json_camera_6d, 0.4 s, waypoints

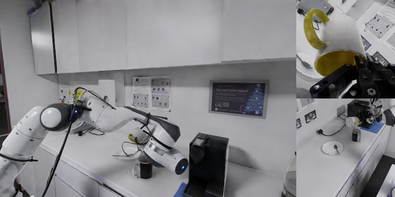R -1 222 869, -40 -12 91, 68 -70 20, 8. Camera 559, 0 -99 -12
{"arm": {"position": [-0.001, 0.222, 0.869], "rotation": [-0.613, -0.703, -0.361, 0.684, -0.701, 0.204], "gripper": 0.008}}

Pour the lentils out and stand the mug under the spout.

{"arm": {"position": [-0.017, 0.195, 0.878], "rotation": [-0.715, -0.666, -0.214, 0.603, -0.742, 0.293], "gripper": 0.000}}
